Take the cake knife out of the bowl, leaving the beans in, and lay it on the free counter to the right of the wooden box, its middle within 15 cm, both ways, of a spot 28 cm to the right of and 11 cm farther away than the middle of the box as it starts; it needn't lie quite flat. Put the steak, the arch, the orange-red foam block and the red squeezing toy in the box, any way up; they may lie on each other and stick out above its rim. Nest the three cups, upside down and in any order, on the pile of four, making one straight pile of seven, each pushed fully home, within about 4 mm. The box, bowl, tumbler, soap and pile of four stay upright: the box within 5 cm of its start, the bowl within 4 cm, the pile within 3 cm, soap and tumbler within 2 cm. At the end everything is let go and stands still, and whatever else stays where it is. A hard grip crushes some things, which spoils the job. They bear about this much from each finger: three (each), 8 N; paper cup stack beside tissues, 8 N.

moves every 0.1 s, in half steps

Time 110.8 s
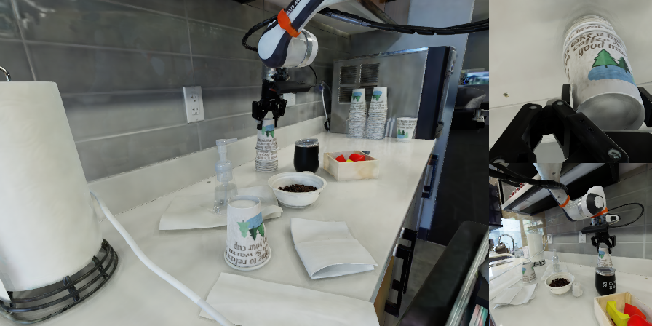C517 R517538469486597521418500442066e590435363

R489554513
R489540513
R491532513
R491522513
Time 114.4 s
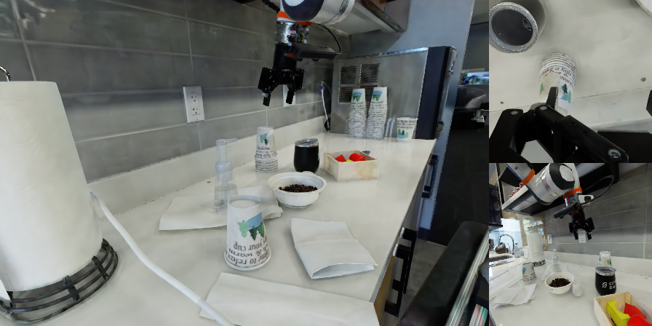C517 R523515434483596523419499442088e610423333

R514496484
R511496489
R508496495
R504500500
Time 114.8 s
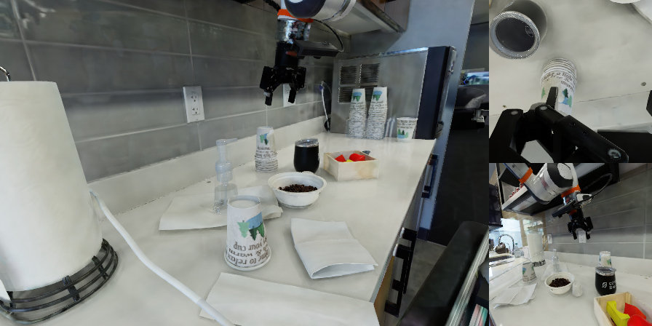C517 R524515433484596522418500442088e611423331

hold
hold
hold
hold
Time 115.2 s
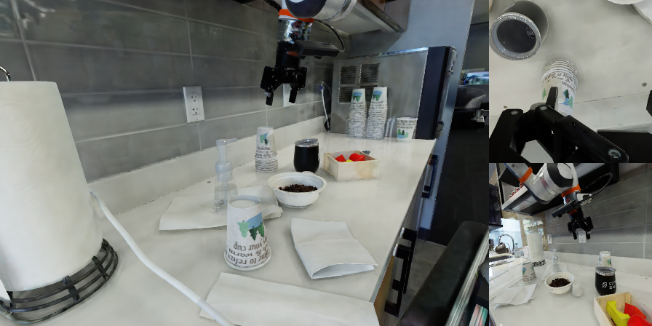C517 R525515432484596522418500443088e611423331

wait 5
R487504491500496500500e498500500
R461514456500484500500e500500496
R424528403500470500500e503500492
R391544342500454500500e507500485
R376556290502438502500e514498478
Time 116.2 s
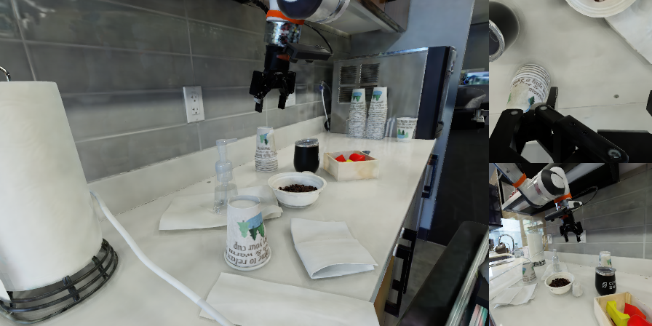C517 R516518421483597519425500434088e611423331

R380562251502428504500e522498476
R404564226503424506500e532498475
R448540308503444506500e532498479
R470536310503446506500e538498482
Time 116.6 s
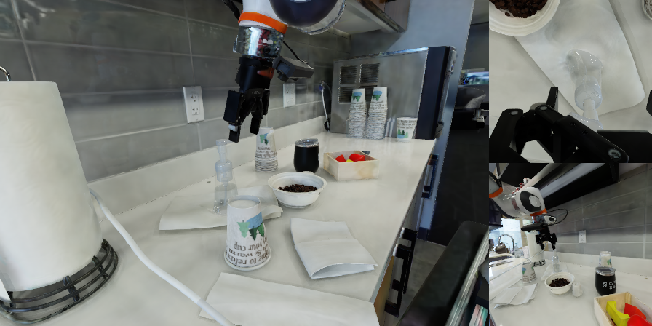C517 R496530378479597512454500411088e612422328

R487534314501444508500e541498486
R496538301501442508500e539500490
R505534318501448506500e537500492
R513522372499462506500e534500495
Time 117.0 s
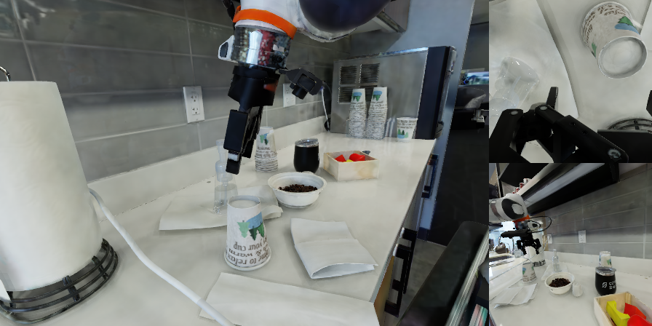C517 R494536349476597506479501402088e614422327

R512506436499476506500e528500497
R508496483499488508500
R504490504499494508500
R503490506499496506500
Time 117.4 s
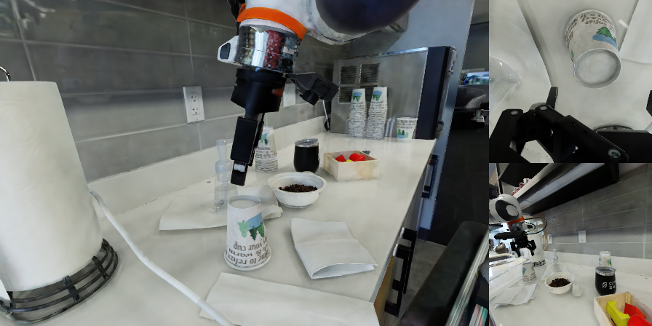C517 R495537344476597505485501401088e616422327

R502492502499496506500
R502492500499496506500
R502494500497496506500
R502496500
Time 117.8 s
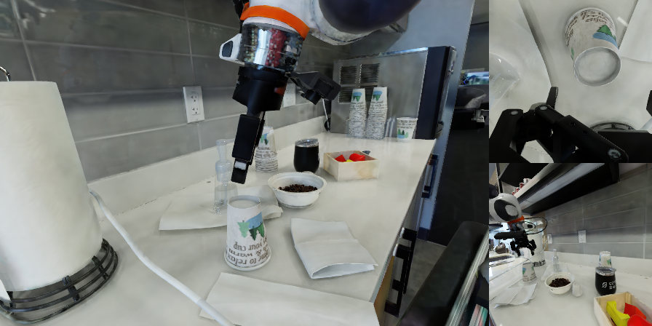C517 R495537344473596504487500401088e617422327

hold
hold
hold
hold
